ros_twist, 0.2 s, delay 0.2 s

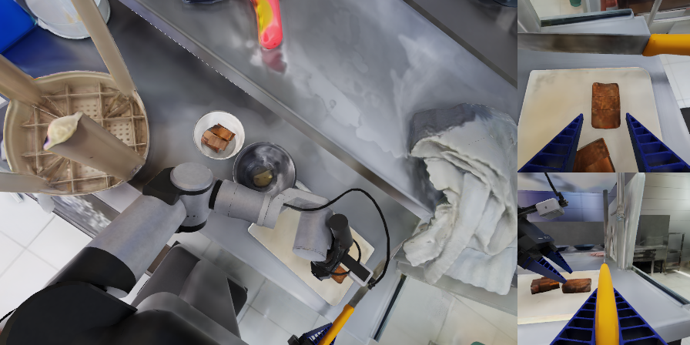R 152 -288 76, 97 -20 17, -20 -98 0, 19. L 292 -222 56, -9 -70 -70, -99 13 -1, 56. Camera 213 147 760, 24 -5 -97, 56 -81 18

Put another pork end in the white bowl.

right_twist: {linear: {x: 0.000, y: 0.000, z: 0.000}, angular: {x: 0.00, y: 0.00, z: 0.00}}
right_gripper: {position: 0.000}
left_twist: {linear: {x: -0.005, y: 0.004, z: -0.047}, angular: {x: 0.00, y: -0.01, z: 0.00}}
left_gripper: {position: 0.051}
